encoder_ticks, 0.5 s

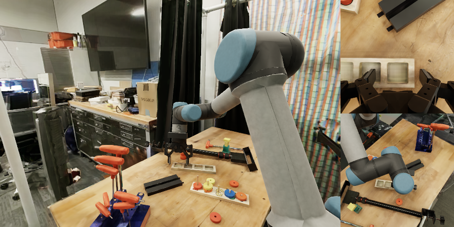R joints -206 -62 94 -108 -81 -151, 585 -93 23, -16 25 -96, 83 56 1, 77. Camera 84 462 465, 68 -69 -24, -71 -70 -2
-295,1348,3122,816,1122,332,77

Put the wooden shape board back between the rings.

-294,1348,3125,817,1122,334,37
